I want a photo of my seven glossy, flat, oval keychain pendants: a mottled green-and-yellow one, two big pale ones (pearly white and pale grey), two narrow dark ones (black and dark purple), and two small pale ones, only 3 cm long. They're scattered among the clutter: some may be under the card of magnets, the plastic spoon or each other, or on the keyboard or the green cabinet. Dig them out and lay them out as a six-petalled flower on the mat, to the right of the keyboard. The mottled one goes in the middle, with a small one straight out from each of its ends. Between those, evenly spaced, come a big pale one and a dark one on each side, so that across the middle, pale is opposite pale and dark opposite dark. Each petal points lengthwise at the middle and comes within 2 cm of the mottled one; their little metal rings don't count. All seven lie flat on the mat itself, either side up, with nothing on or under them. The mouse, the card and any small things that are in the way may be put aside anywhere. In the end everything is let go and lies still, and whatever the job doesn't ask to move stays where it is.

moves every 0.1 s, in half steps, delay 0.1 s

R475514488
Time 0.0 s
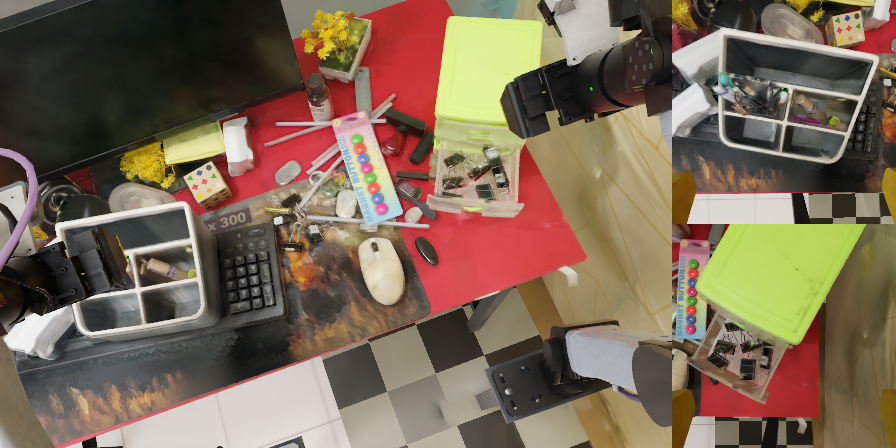C568 R549635342486588546594498533093 L409637297487589544595498532094

R451530473498502504500
R419548457499504506500
R406548451506510510500
R400554450509514513500
R397562455510520516500
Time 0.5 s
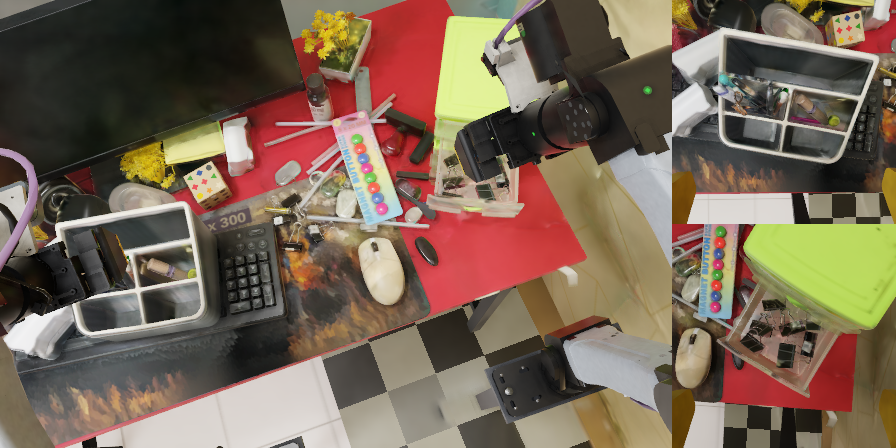C568 R532648331482591538592502539093 L409637297487589544595498532094

R398568463509524518495
R395572468510528521495
R397574473512528521500
R398578476513528524500
R402586482512528526500
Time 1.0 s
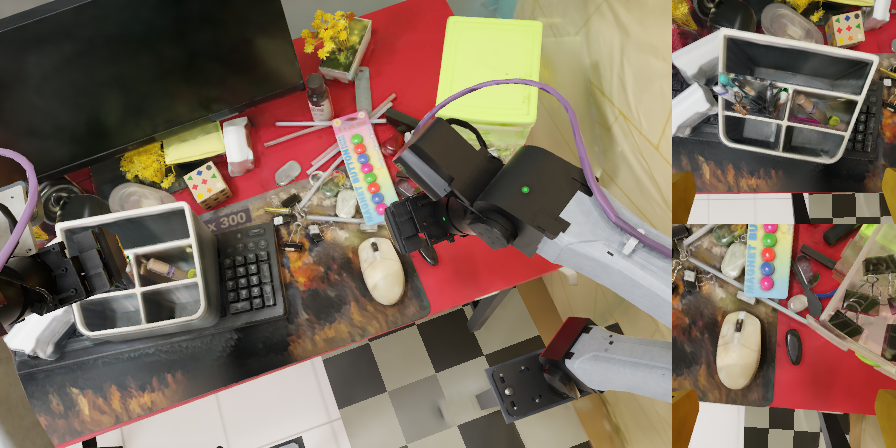C568 R511668317480591537593506536089 L409637297487589544595498532094

R406594487510526525500
R421592497510524525500
R431586504510522525500
R451572514508518515500
R464564518506514505500
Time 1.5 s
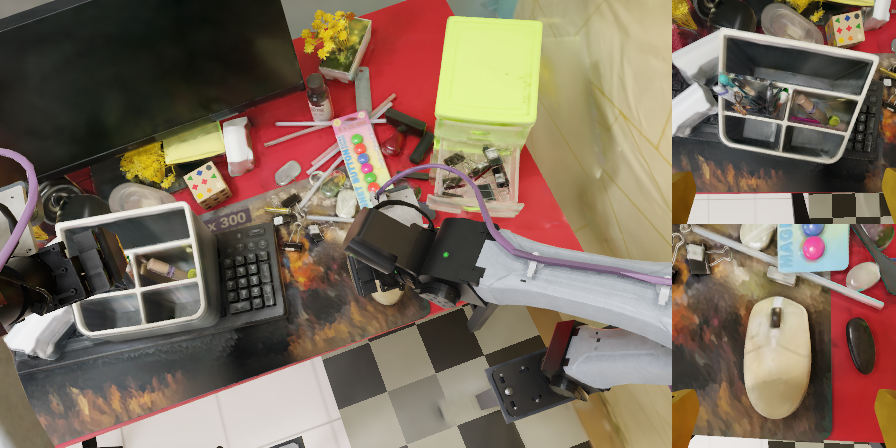C568 R500692312479590537595511528089 L409637297487589544595498532094

R475544519504510500500
R484534514504506496500
R490514511505504498500
R496502509507504499500
R496494509506504501500
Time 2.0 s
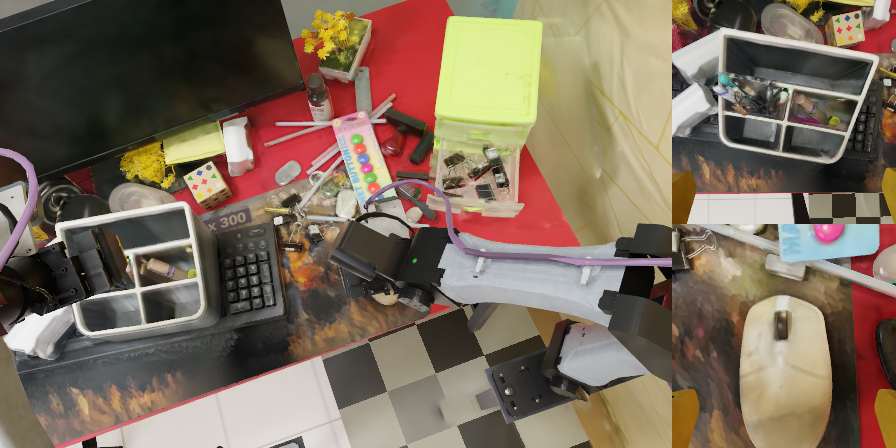C568 R497700313482591537596509525089 L409637297487589544595498532094

R498496508506502501500
R499496506506502501500
R499496506504502500500
R502498505
R501498503
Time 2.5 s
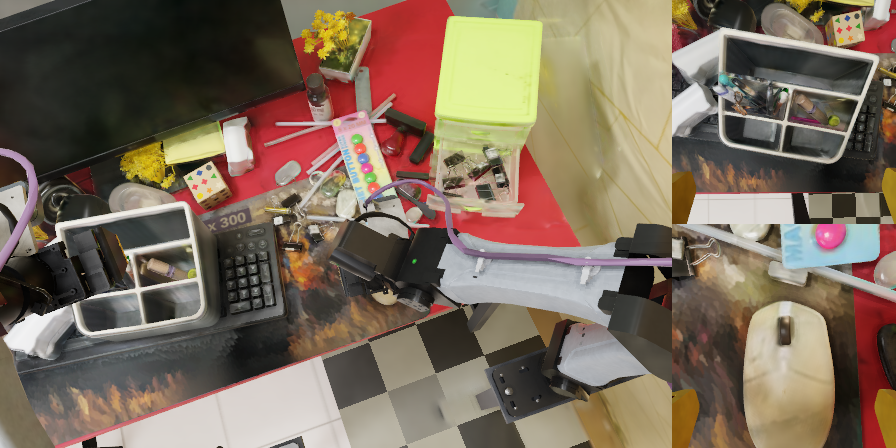C568 R497699314481590538597510524089 L409637297487589544595498532094

hold
hold
hold
hold
R496514498498500495500
R496528496495500488500
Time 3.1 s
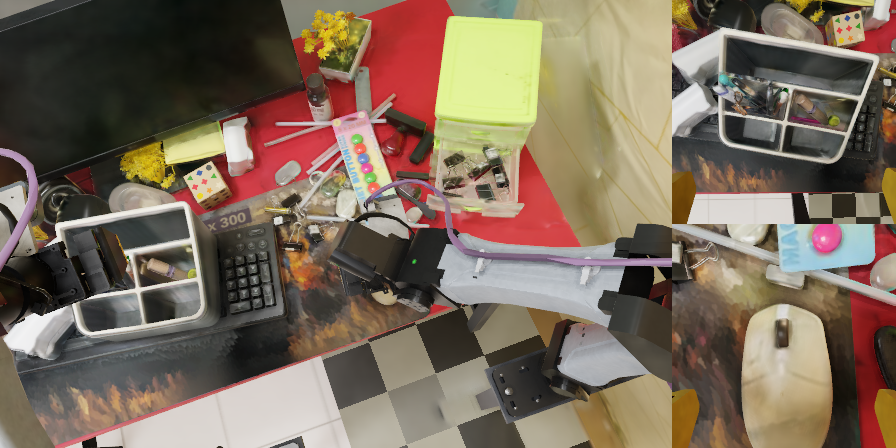C568 R497699314482590539597509524089 L409637297487589544595498532094

R492540494493500483500
R488538496495500484500
R487524500496500489500
R490516502497500492500
R491504504
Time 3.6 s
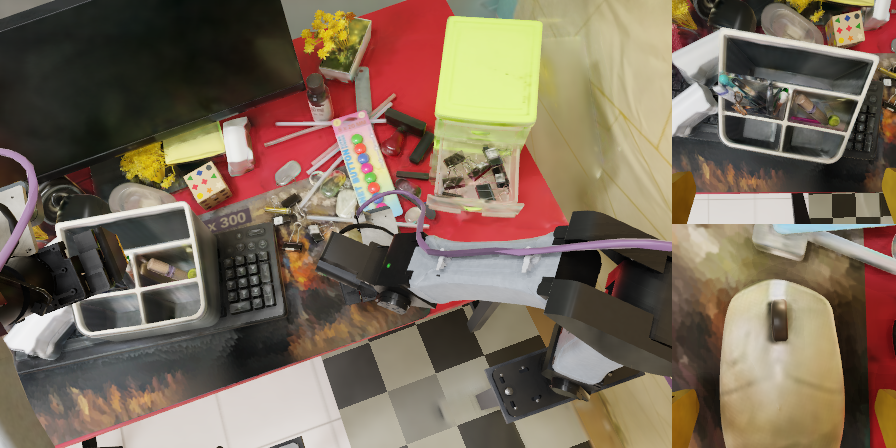C568 R497708312493593535597499524089 L409637297487589544595498532094

R491498504
R491494504
R494492504
R494492504
R494492504
R496494503
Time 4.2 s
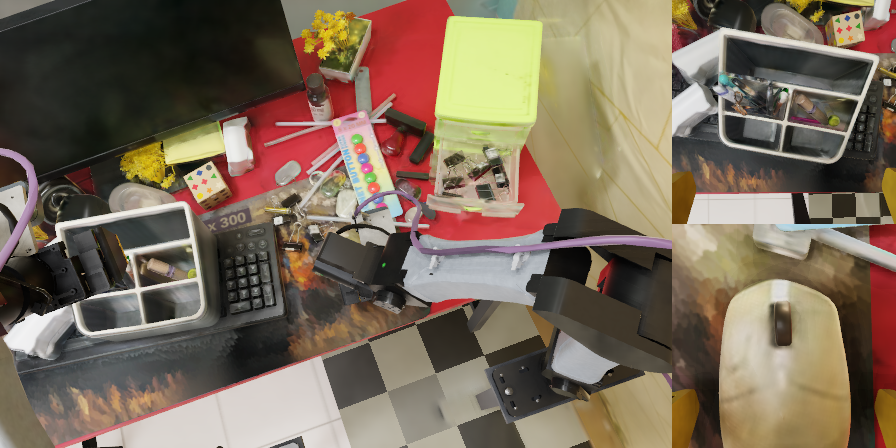C568 R496708313492593535597499524089 L409637297487589544595498532094

R500498500
hold
hold
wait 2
R503502499498502499460
R503502499498500499460
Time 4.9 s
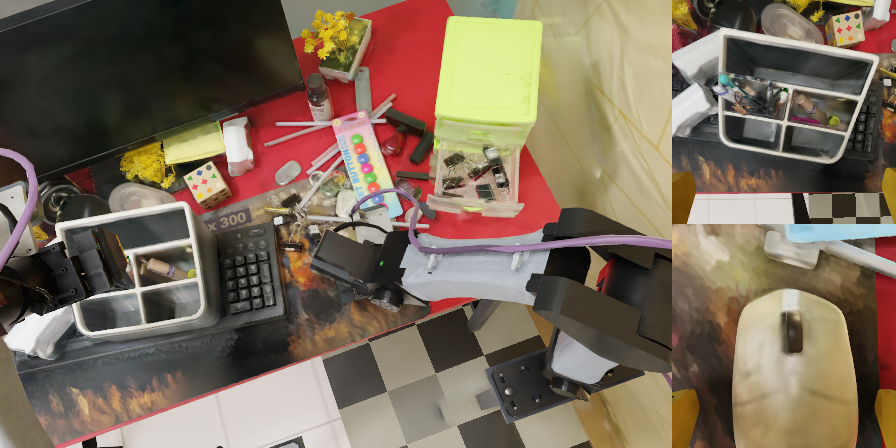C568 R495708313492593536597499524069 L409637297487589544595498532094

R503502499499500497460
R503502499498500499460
R503502499498500499460
R503502499498500499460
R503468499504500511490
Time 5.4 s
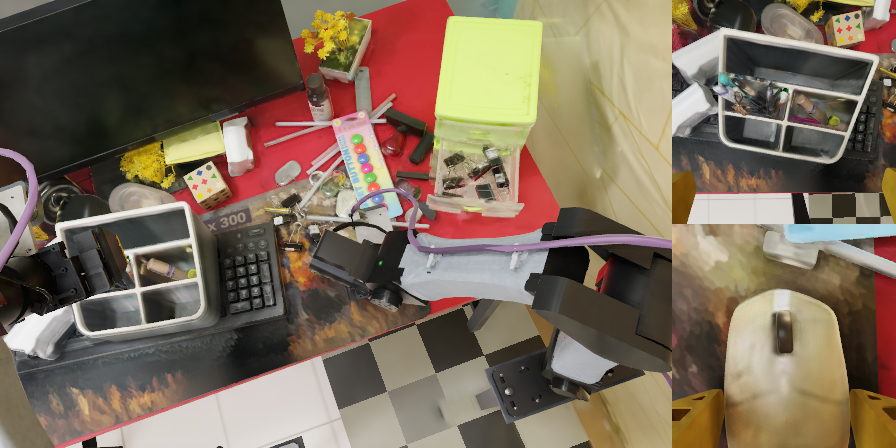C568 R495708313492593535597499524061 L409637297487589544595498532094

R500436500507500521490
R502388501511502528490
R504354502511502528490
R516342512507506517490
R523334525505508507490
R544338542502510501490
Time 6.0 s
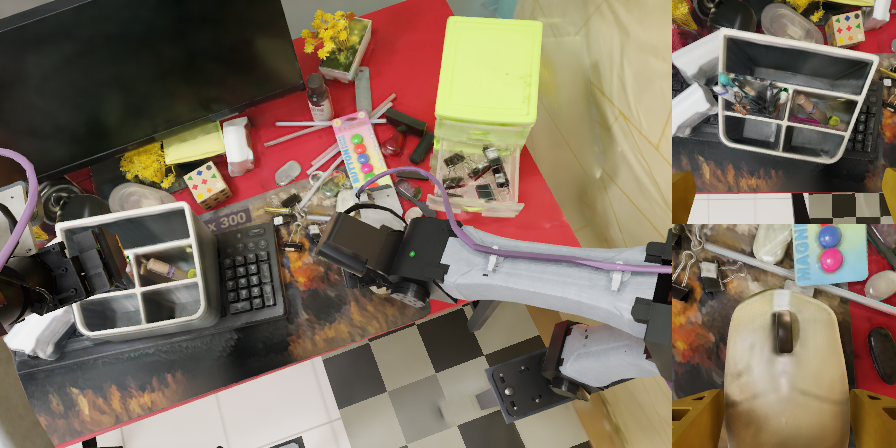C568 R494682315480589541597511522061 L409637297487589544595498532094

R566348551500512496490
R588366562500512491490
R595380565498508490490
R599396574497506492490
R600410581497504492490
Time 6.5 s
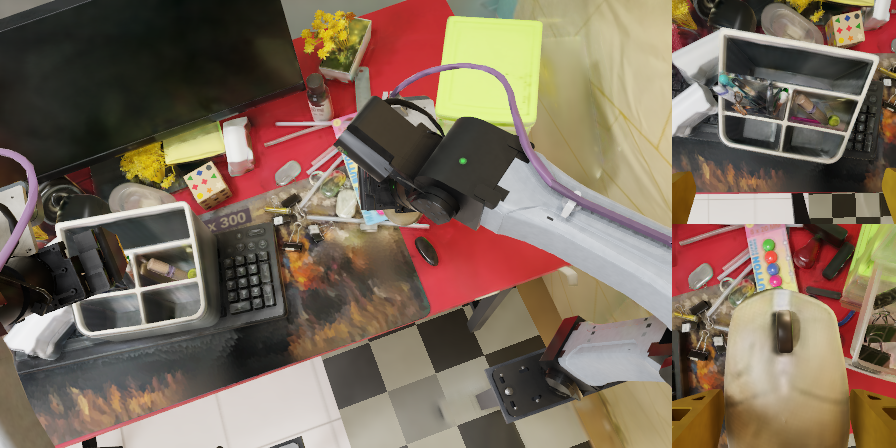C568 R509653332488588546599511506061 L409637297487589544595498532094

R596432590496502491490
R593448596495500493490
R591462601496500494490
R591466605497500496490
R587478608499500497490
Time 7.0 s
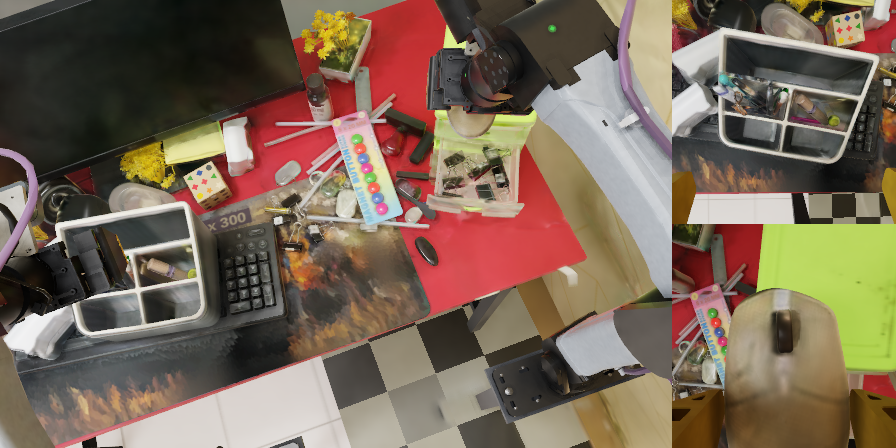C568 R531642355499589545599505491061 L409637297487589544595498532094

R583488611501502498490
R570514597503502499490
R559530588504504500490
R530546557500498500490
R505554543499496502490
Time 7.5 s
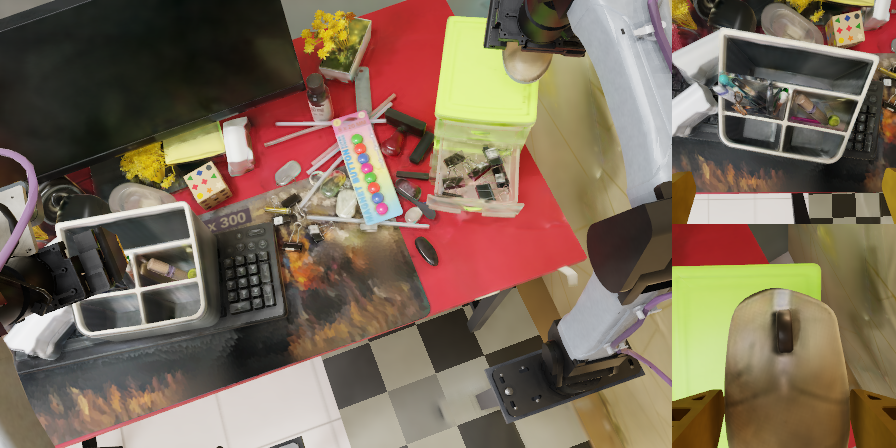C568 R549647372508592540598500481061 L409637297487589544595498532094

R490544529501492503490
R488532523501492503490
R488518525504492504490
R488514525504492504490
R488512523506494505490
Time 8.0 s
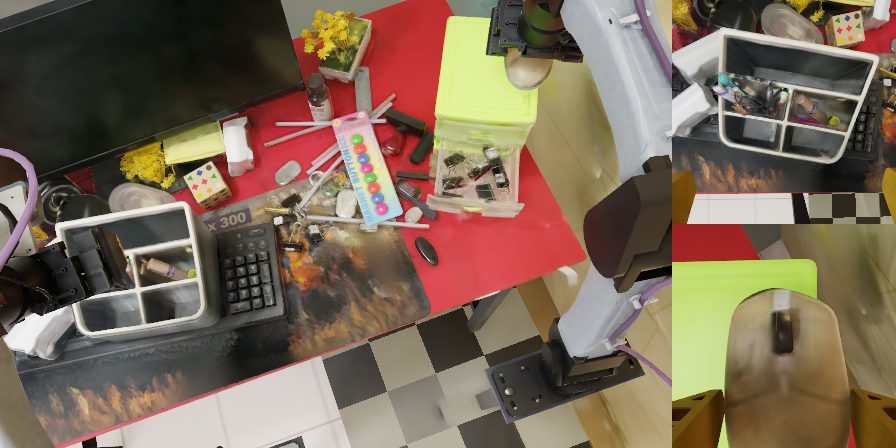C568 R549654373509593535598498481061 L409637297487589544595498532094

R488508521506494505490
R488504521508494506490
R488502519508494506490
R488502519508494506490
R488502519508494506490
R489500517506494505490
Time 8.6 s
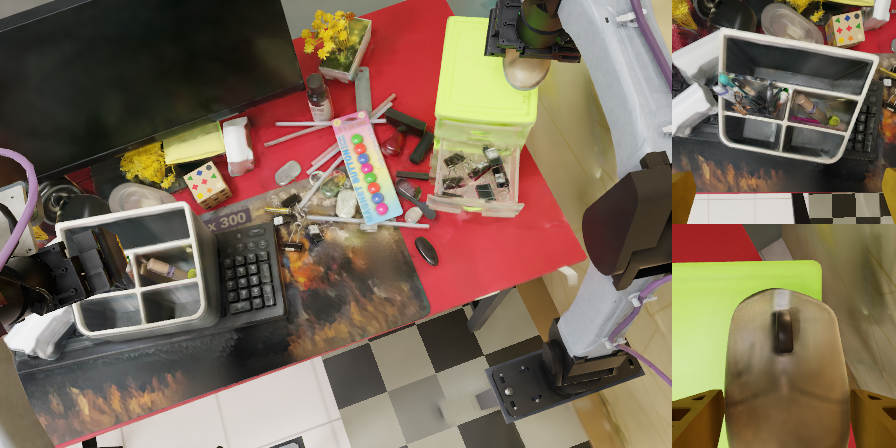C568 R549655374508593535598499482061 L409637297487589544595498532094

R492498512505496503490
R496498509
R498500504
hold
hold
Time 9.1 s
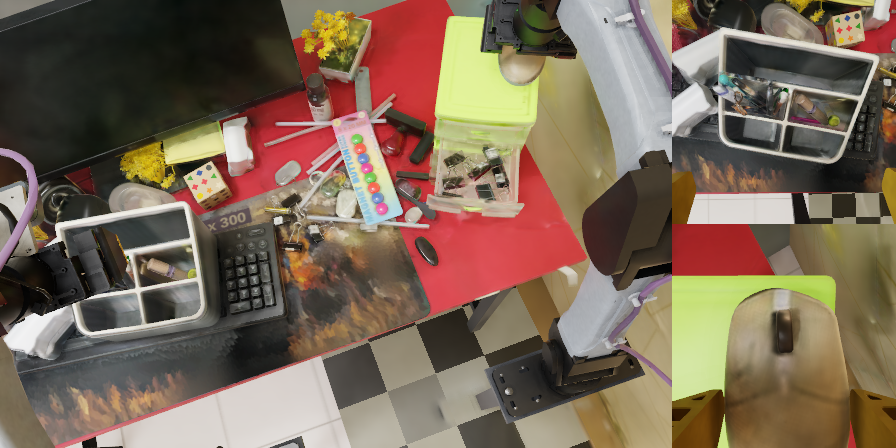C568 R548655375506593537599500484061 L409637297487589544595498532094

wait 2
R501508498498500499490
R501518498494500499490
R501520498494500499490
R500518500
R500514500496500500525
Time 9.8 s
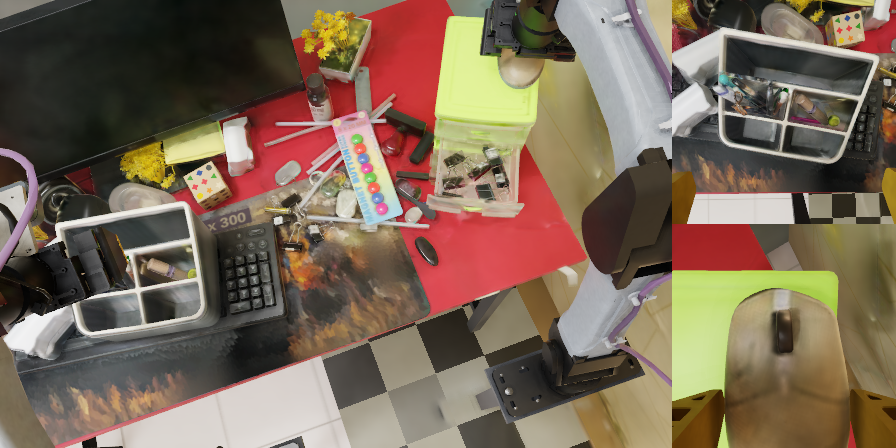C568 R548656375506593536599500484061 L409637297487589544595498532094

R500508500497500501525
R500506500498500499521
R500506500
R500506500
R500506500
R500472500508500502500
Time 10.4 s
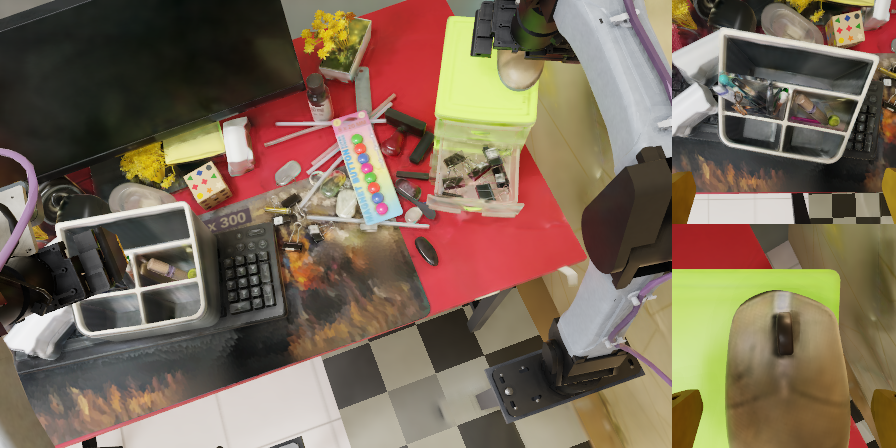C568 R548657375506593535599499484085 L409637297487589544595498532094

R500434500518500504500
R485392504527494504488
R472352506535490506488
R428346506535482506478
R387374502529474505484
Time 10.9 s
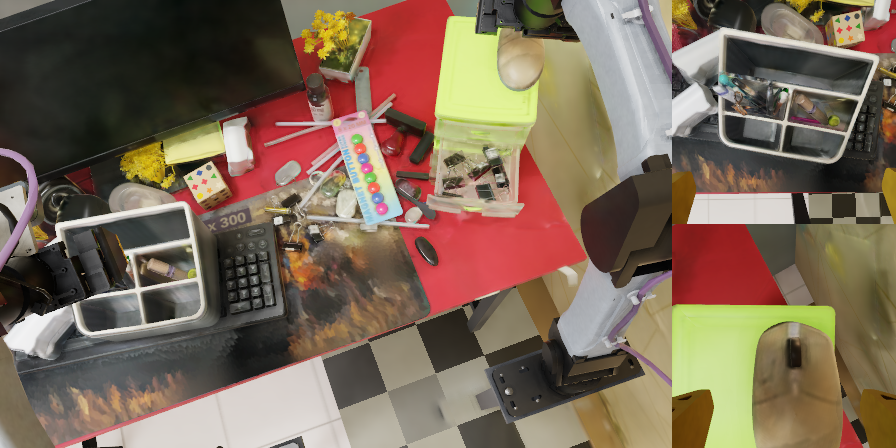C568 R545640380502586551599505487066 L409637297487589544595498532094

R350428497517470502478
R342472499507472499486
R350516492500478496491
R358534485500482496500
R383568471498488495500
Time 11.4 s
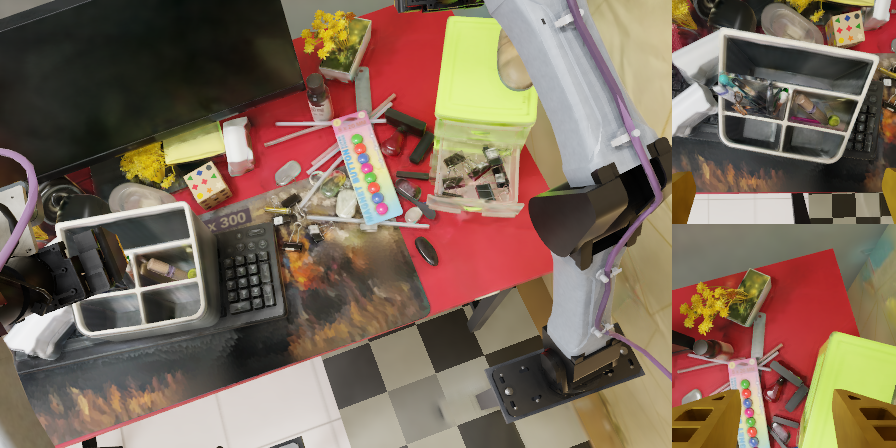C568 R509634380486582556599507514042 L409637297487589544595498532094

R399592470500492496500
R427610471505498498500
R444584474517500506500
R461562476528502516500
R465554480534502521500
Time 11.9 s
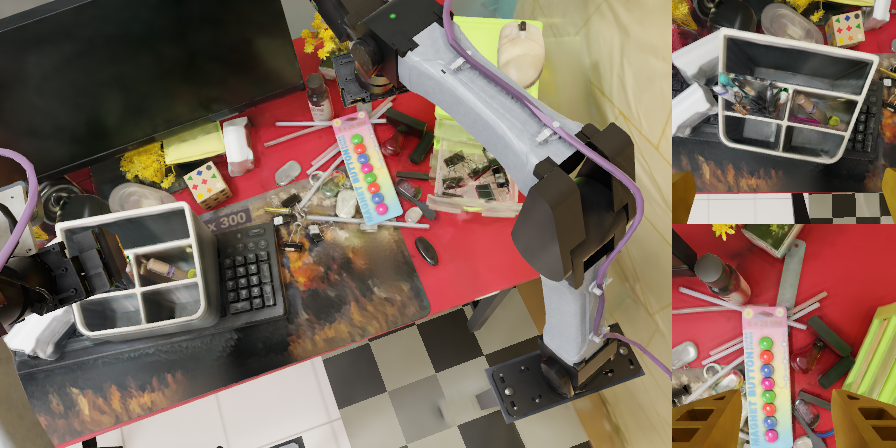C568 R494668368490590543597499525042 L409637297487589544595498532094

R472568479532502521500
R473578482530502520500
R477570488528504521500
R479558492528506521500
R479534501525506517500
